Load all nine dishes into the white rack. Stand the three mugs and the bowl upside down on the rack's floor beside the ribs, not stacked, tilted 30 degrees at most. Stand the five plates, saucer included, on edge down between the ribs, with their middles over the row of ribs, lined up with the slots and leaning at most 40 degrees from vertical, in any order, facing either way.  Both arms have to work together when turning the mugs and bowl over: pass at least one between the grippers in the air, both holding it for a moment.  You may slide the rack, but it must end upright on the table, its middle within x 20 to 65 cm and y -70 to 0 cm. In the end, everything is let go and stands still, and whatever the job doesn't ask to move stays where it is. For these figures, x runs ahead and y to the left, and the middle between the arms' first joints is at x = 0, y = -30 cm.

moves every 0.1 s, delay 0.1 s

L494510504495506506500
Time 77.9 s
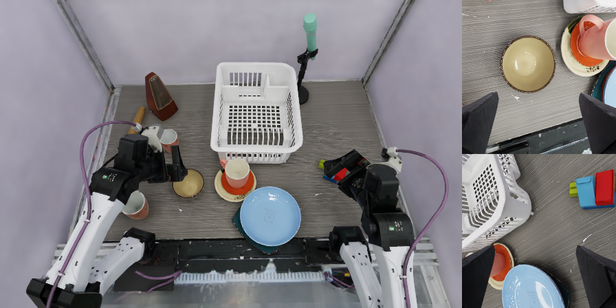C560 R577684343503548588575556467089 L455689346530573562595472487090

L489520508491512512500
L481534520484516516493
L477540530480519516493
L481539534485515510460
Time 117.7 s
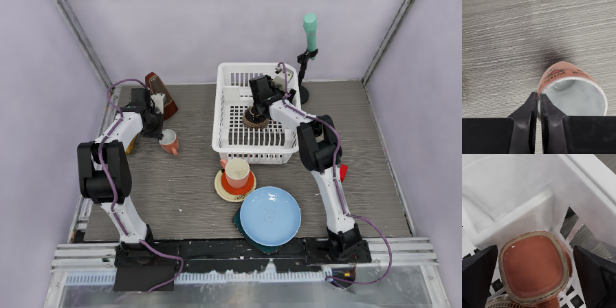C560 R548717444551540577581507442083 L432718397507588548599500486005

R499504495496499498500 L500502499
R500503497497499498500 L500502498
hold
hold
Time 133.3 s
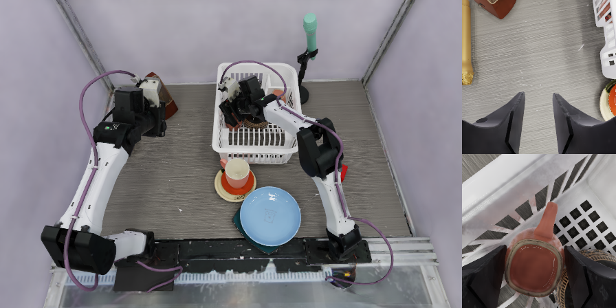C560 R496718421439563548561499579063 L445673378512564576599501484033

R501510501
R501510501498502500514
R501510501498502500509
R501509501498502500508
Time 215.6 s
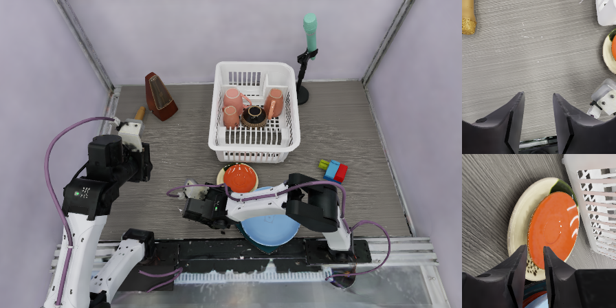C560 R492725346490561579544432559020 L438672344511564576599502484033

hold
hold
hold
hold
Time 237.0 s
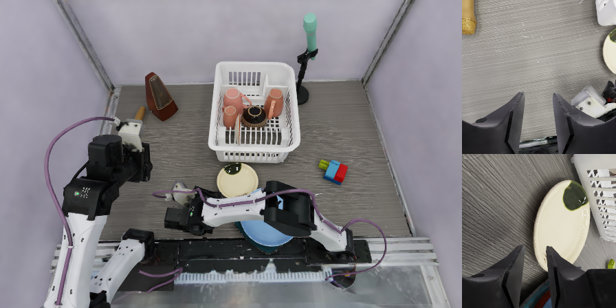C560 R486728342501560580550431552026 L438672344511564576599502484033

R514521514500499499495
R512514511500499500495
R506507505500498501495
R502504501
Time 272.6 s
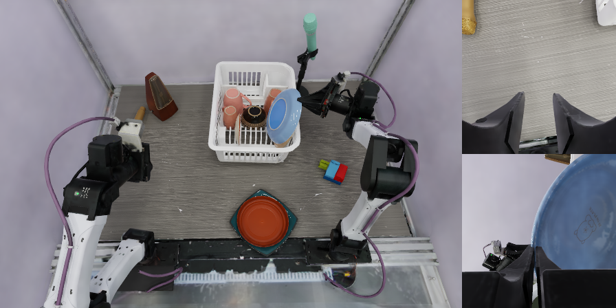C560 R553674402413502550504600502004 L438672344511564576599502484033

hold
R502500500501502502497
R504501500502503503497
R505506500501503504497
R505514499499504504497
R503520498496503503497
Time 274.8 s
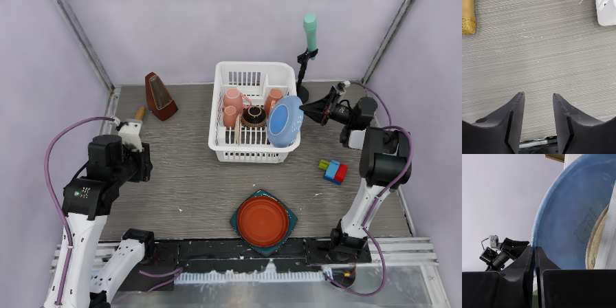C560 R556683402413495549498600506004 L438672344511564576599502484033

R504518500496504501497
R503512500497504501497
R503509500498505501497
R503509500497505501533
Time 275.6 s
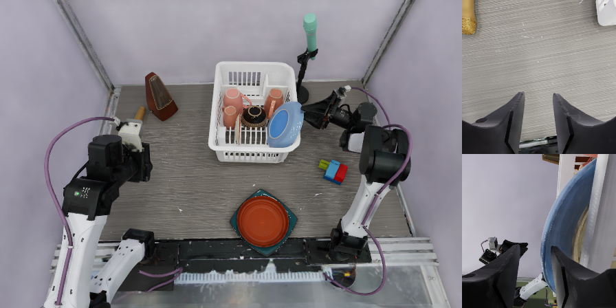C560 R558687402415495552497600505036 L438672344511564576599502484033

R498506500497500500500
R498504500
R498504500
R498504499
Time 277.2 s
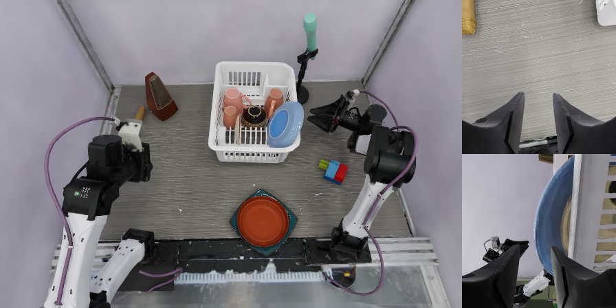C560 R567688400414497551497600501036 L438672344511564576599502484033

R468446491506486495500
R443444487509483494500
R425456485508484493500
R420472485503487493500
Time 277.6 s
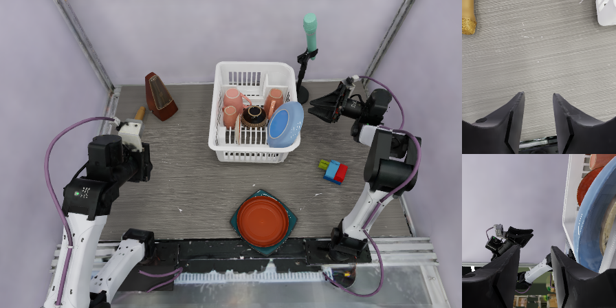C560 R558675398408498540501600507036 L438672344511564576599502484033

R426488487495493492500
R432496489490498491500
R439502489484502487500
R444506487481505484500
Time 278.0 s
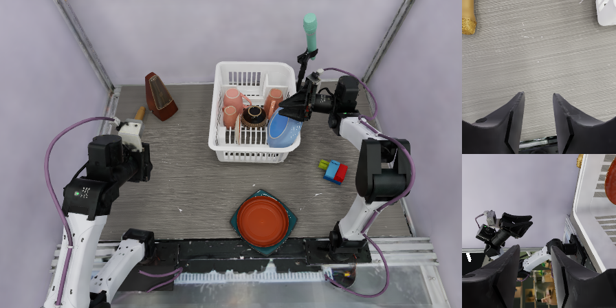C560 R533671392404506526507600503036 L438672344511564576599502484033

R451510483478508479500
R456514480476511476500
R464519476476513469500
R469523474477515465500
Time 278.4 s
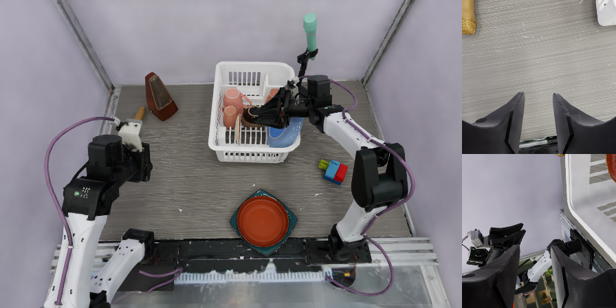C560 R514677384409533525528594478036 L438672344511564576599502484033

R475524470481515459500
R480525466485516455500
R486522464492515453500
R492523464496516452500
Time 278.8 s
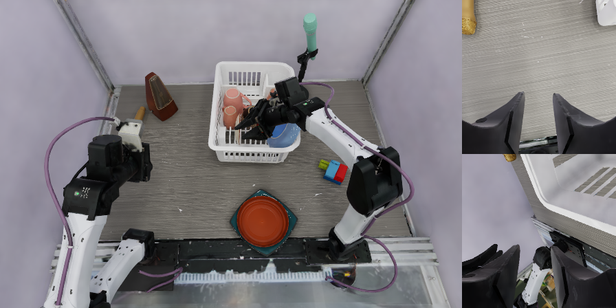C560 R503682375427564524555576465036 L438672344511564576599502484033

R498526466502516452500
R502529468507516451500
R504528466514513452500
R505523466521510453500
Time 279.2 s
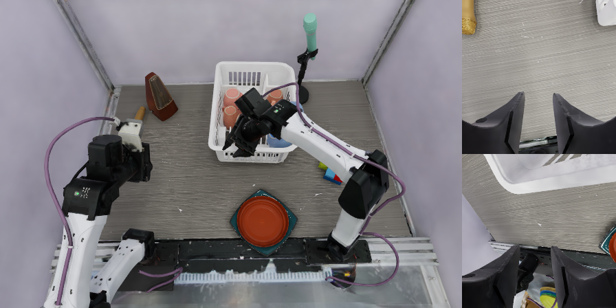C560 R496690358467589531583543465036 L438672344511564576599502484033

R505518461529502456500
R504513459534496458500
R505512453537486460500
R503509451538478462500
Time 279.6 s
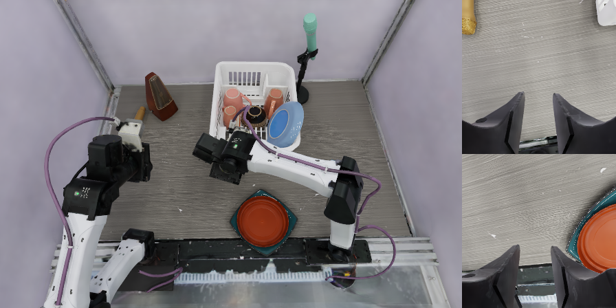C560 R492697339497586551598512485036 L438672344511564576599502484033

R505511447536470464500
R507513443533464464500
R511523442528461466500
R512530442524460468500
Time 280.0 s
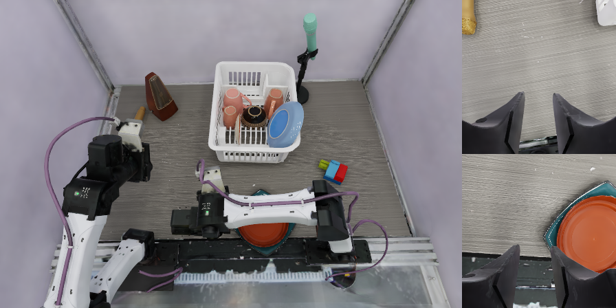C560 R490704315497570572595481523036 L438672344511564576599502484033

R518536462519469475500
R519539480515478483500
R520532502511489490500
R518522516509496494500
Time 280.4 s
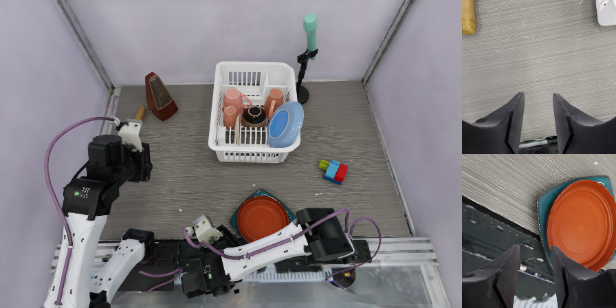C560 R498717302491563577577455546036 L438672344511564576599502484033

R508508515508498499500
R502498513507499501500
R498492511506500503500
R498490510506500503500
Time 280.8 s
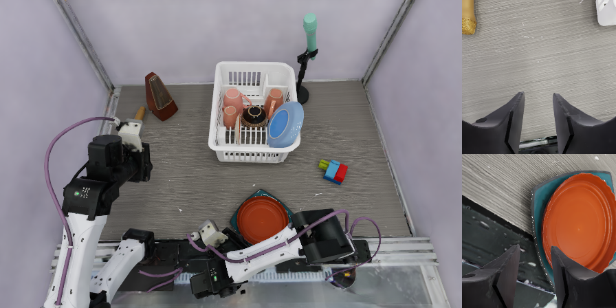C560 R501722303492562578574452547036 L438672344511564576599502484033

R499490510506500502500
R500490510506500502500
R501491509505501502500
R501492507504501501500
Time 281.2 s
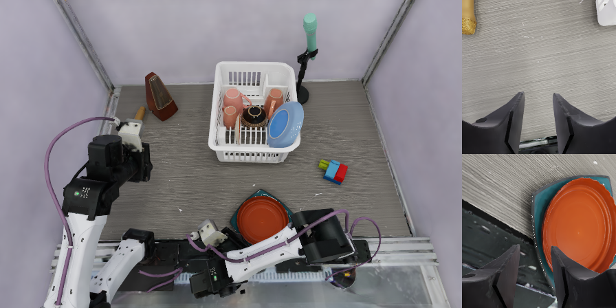C560 R500721304491560579575452546036 L438672344511564576599502484033

R502494504
R502496502
R502497500
hold
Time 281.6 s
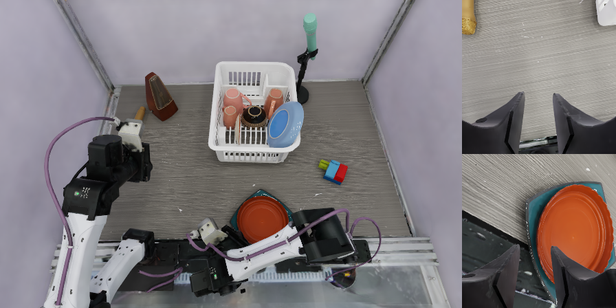C560 R500720306490558581575450544036 L438672344511564576599502484033

hold
hold
hold
R499501499
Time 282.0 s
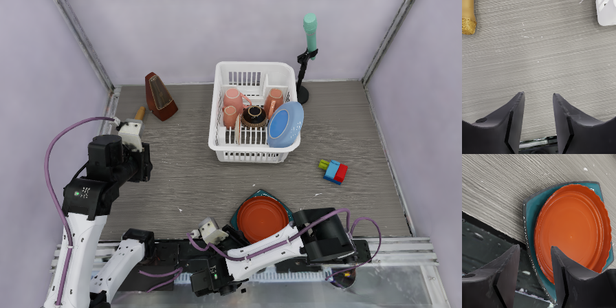C560 R501719306491557581575450543036 L438672344511564576599502484033

R499501499
R499501499
hold
R499501499
hold
R497509500496499502500
R496516500493498503500
R500520503493499503494
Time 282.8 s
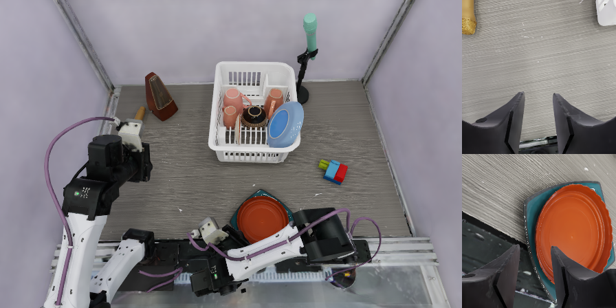C560 R500720306490558581576452544036 L438672344511564576599502484033

R504521505493499502494
R504520504495499501479
R504521502496498500483
R505519501497498499487
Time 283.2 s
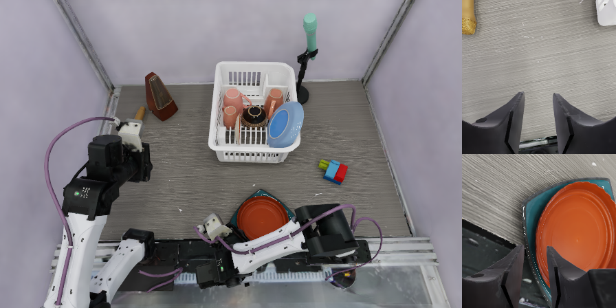C560 R502724309490560579577455544021 L438672344511564576599502484033

R509519501497498497500
R507514500497499498500
R504509499497499498500
R500505498
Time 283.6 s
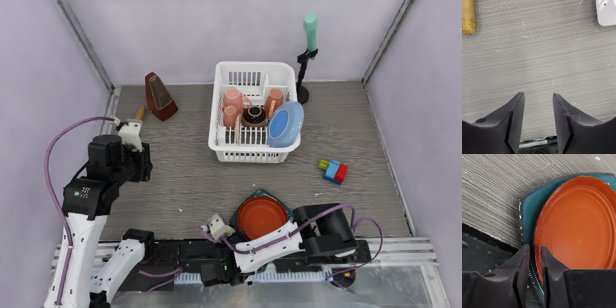C560 R505729310491561579576454545014 L438672344511564576599502484033

R500505498
R500504498498499499486
R500504498498499499486
R501504498498499499493
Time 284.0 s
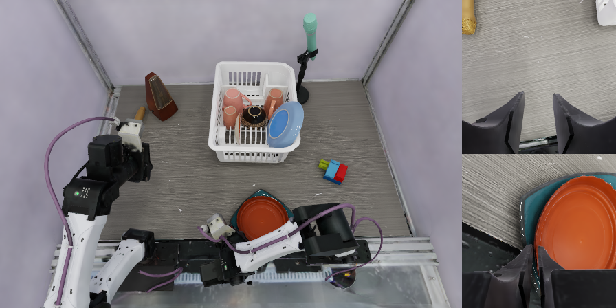C560 R504729310490561579576454545003 L438672344511564576599502484033

R501504498
R501503498
R501503498
R500503498
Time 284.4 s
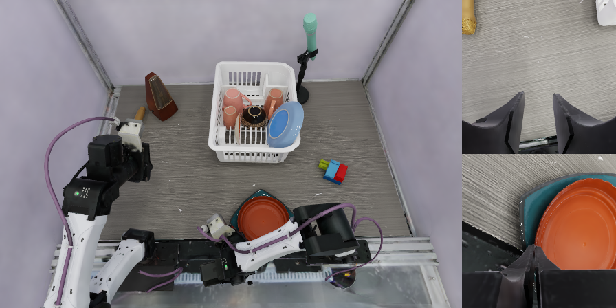C560 R505729310490561578575453546003 L438672344511564576599502484033

R500503498
R501502498
R501502499
R501502499
R501502499
R501502499
R501502499
R501502499
R501502499
R500502499
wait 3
R500488504500499498499
R502476509501499495499
R498463512500499496499
R492449515
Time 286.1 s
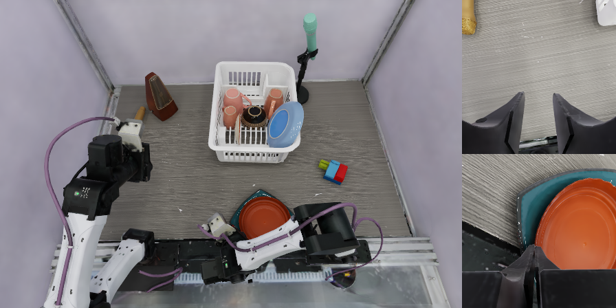C560 R506729310493565576575453547003 L438672344511564576599502484033

R490436521497503505499
R493430525493508509499
R500423535486517519499
R505419542481524526499
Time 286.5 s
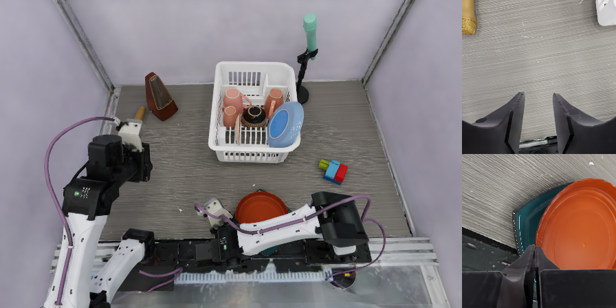C560 R502713315492572568584468544003 L438672344511564576599502484033

R510417546479529534499
R512416547479532540499
R514419545480532543499
R514420545481532545499
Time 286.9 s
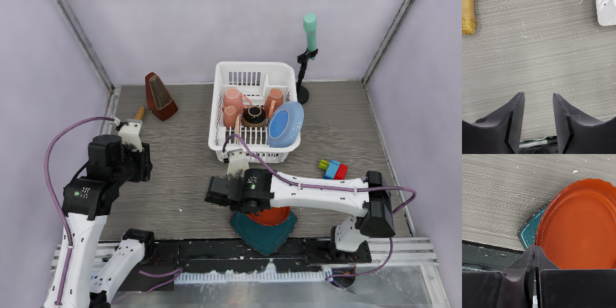C560 R505690331483583554598511514003 L438672344511564576599502484033

R514420546485529546499
R513419547487527546499
R514418548493523546499
R512414552498519546499
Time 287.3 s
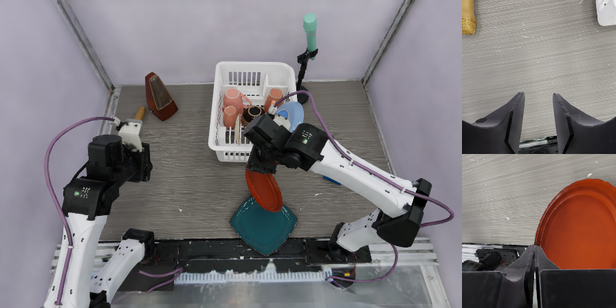C560 R512673344467581548586546480003 L438672344511564576599502484033

R513415558508512542499
R514413564516506538499
R516423572529497527499
R518430577539491518499
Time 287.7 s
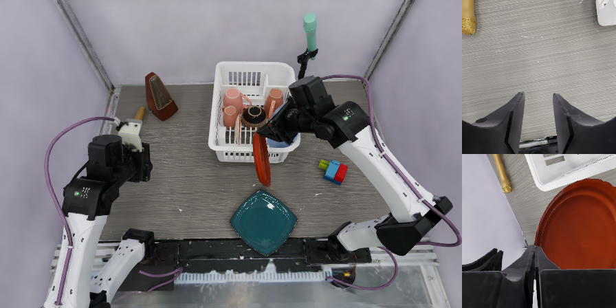C560 R521653365449564557555576465003 L438672344511564576599502484033

R516451580538490513499
R514469583533491512499
R514495583521495516499
R515513581512497520499
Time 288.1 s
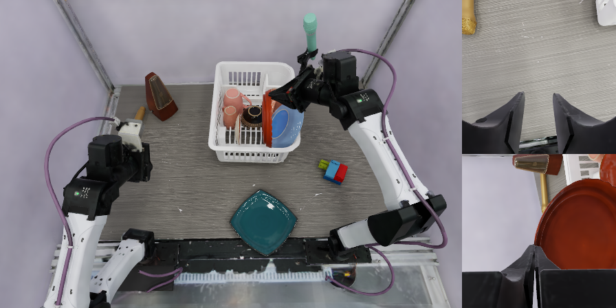C560 R529646389439542568543589484003 L438672344511564576599502484033

R515529568508500517499
R514535556507501514499
R507534534509501509499
R502531520510500505499
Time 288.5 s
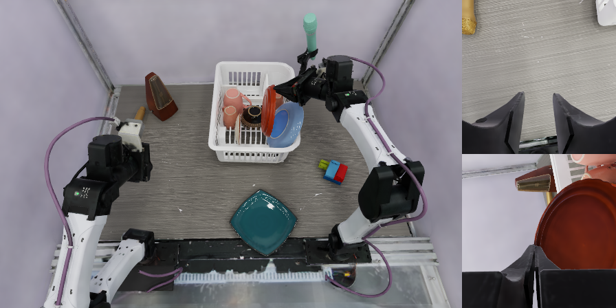C560 R534666406435538566531592477002 L438672344511564576599502484033

R500523511509500502499
R499517509508500501499
R500504510508501500499
R501497510508501500499
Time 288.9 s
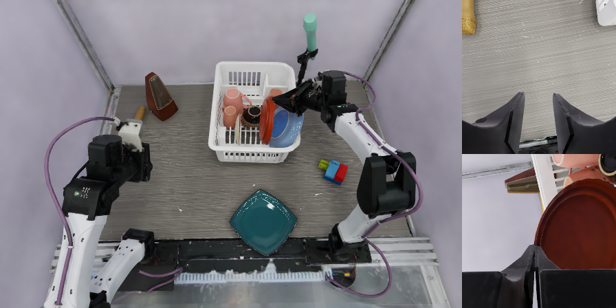C560 R534676405434537565529593477002 L438672344511564576599502484033

R501491511508501500499
R501490511508501500499
R501491510507501500499
R501492510507502500499
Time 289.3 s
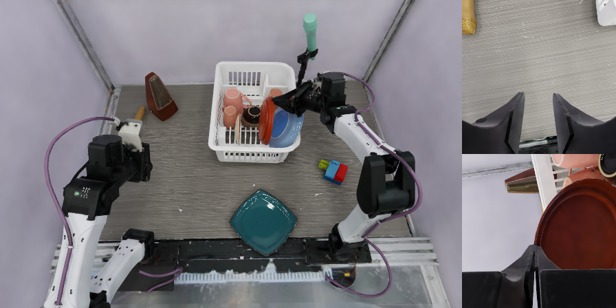C560 R534676405434536566529593479002 L438672344511564576599502484033

R502493509506502500499
R502494507505502499499
R502496505503502499499
R502499503
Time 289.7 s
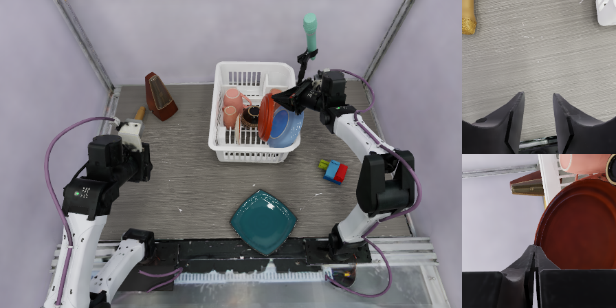C560 R533675407433532568528594483002 L438672344511564576599502484033

R502500502
R501501501
R501500501
hold
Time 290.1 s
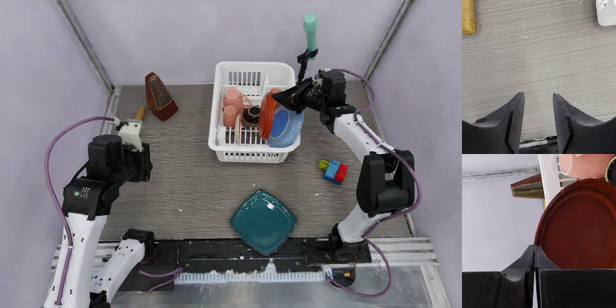C560 R534675408435532569529594483002 L438672344511564576599502484033

hold
hold
R501505500 L514507496497502491500
R502511501501498499499 L528514493495504483500
R502514502 L546528486489506475500
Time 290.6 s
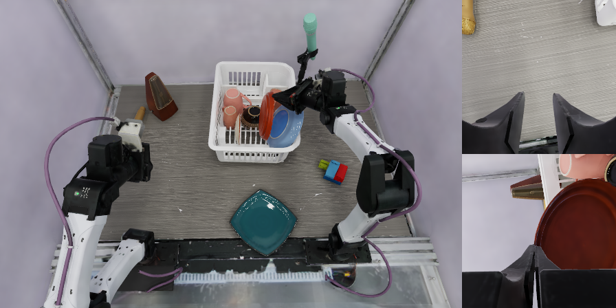C560 R534675408435532569529594483002 L439672343513564576599499484033

R502516501 L557538481484508469500
R501515498 L565544477479509467500
R499512497 L566544476476507466500
R498510496501497499499 L567543476473506467500
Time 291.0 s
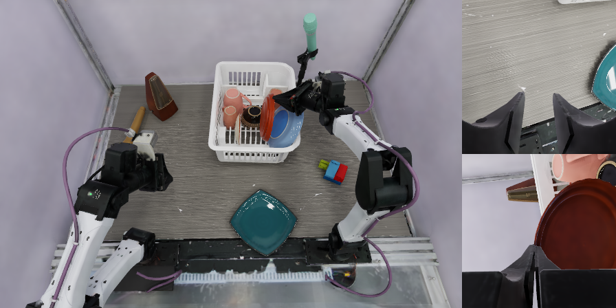C560 R535679409436533569529594483002 L454685338535570563594473479033

R497510496501497499499 L568541475472506467500
R499511496 L567539477471504470500
R502512496500498499499 L568540478470504472500
R502510496 L564542479473504478500
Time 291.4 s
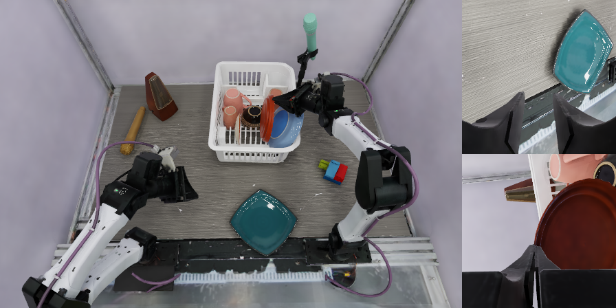C560 R535680409436533569530594483002 L471701330557573539582444485033

R501508496 L559544481476503482500
R500507496 L548539485483502488500
R499506496 L539532489489501492500
R499506496499497499531 L528521493494500495500
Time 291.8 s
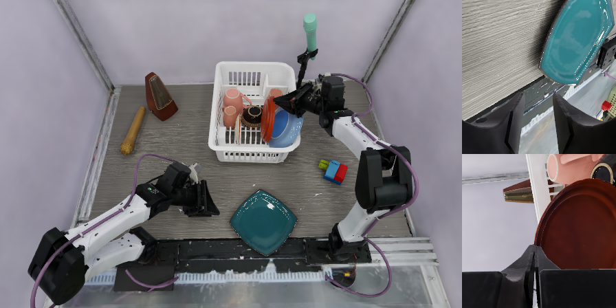C560 R536681409436533570530594483002 L487721321565575513576435500033

R499506496499497499531 L520514495497501496500
R499505496499498500526 L511507498499500497500
R500505497 L505505499
R499504497 L502503498
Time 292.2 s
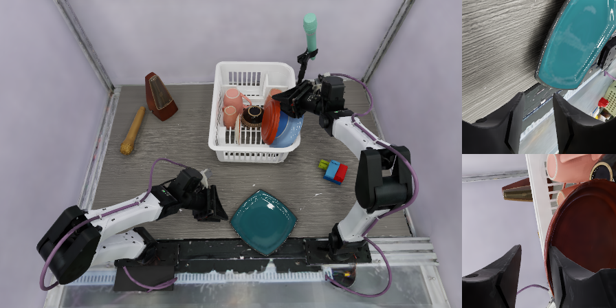C560 R535682409435533569530594483032 L492724320567573511574433500033

R499502499 L500503498
L499504497
L498505496
L498504496
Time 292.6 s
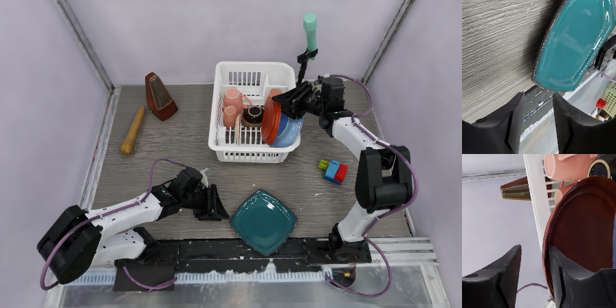C560 R535682408435533568530594483032 L492724320568573511573432500033

L499502498
hold
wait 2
R502508497498500491500 L511502505502498498500
R505517494495500483500 L522504511504496495500
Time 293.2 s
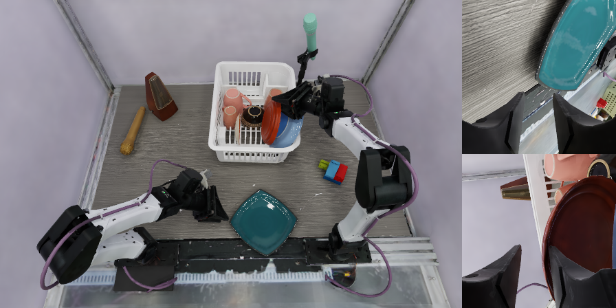C560 R536683408435534568531594483032 L492725320567573511573432501033

R506515495495501476500 L527512508502497496495
R508505498497502472500 L526518505501497498495
R506497500499501471500 L521517502500498500493
R507497499499501470500 L516515499500500500500
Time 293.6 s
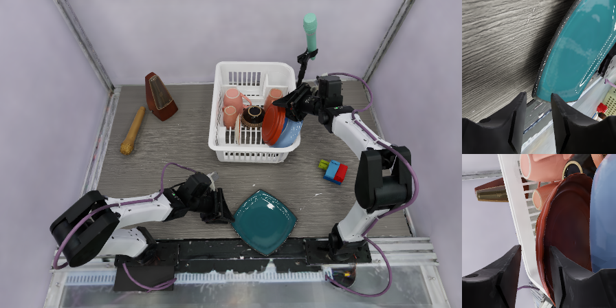C560 R537687407444550566550584480032 L499731319567574510574433502028

R509497499499501470500 L511507502
R509495499499502470500 L507502504
R508493498499501471500 L504498504
R506492498499501472500 L502498503
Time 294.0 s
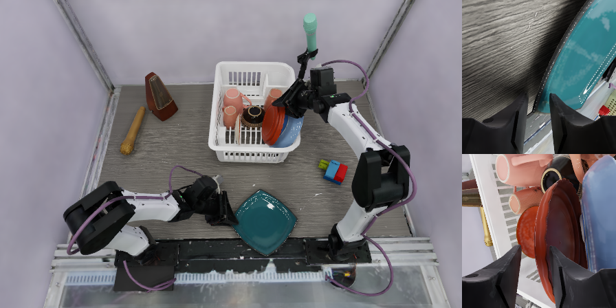C560 R538688407456562565568570479032 L501733319567574510574433502026

R509482496500499479500 L500500503
R512473495500499486500 L499501503500499500500
R514457497501501497500 L499501502500499500490
R513446500502503506500 L499502501500499500490
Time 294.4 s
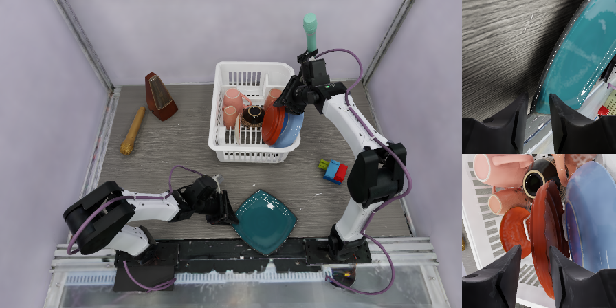C560 R540685406468571562581554479032 L501733319567573511573432502023

R506432499501509524500 L499502501500499500478
R498422496500514540500 L499501501500499501484
R493426484494517551500 L499501501500500501487
R491424477491517556500 L498502500500500501488
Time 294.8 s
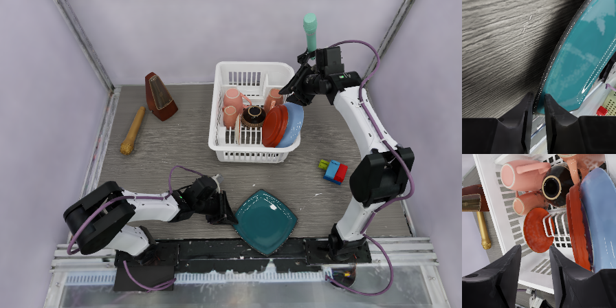C560 R542672408460565565568569473032 L502733320568573511573431502014

R490432473491513551508 L498502500500500501488
R490442475490510546508 L498502500
R492459481492506534506 L498502500
R496472486493504525500 L498502500
